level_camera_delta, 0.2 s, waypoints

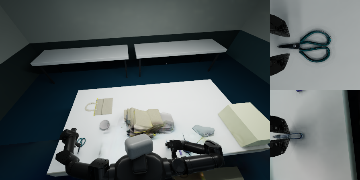R 342 1334 357, 1 96 28, -100 0 0, 11. L -695 1288 331, 0 100 -5, 100 1 2, 42. Camera 1349, -2 73 68, 100 3 0

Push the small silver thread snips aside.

R499484503501500500489 L500500500500500500501
